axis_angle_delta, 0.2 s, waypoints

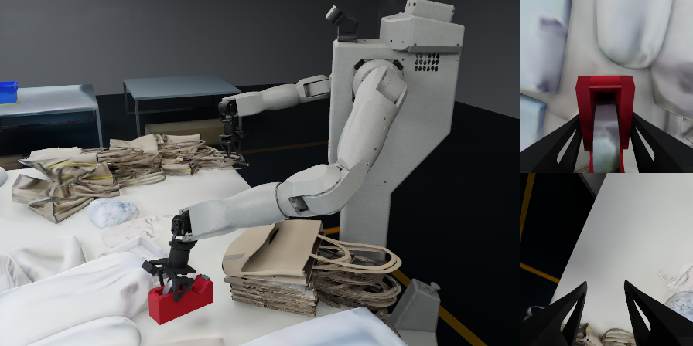R 554 -455 254, -13 10 -99, 59 81 0, 56. L 594 501 130, 21 20 -96, 72 -69 2, 61. Base. Head 0 52. Camera 212 1724 960, 9 -93 -34, -99 -10 0

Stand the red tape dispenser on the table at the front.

right gripper: 5.6
left position: 0.9 -0.8 1.3; rotation: 0.20 0.29 -0.94 4.2; gripper: 2.0
base: 0.0 0.0 0.0
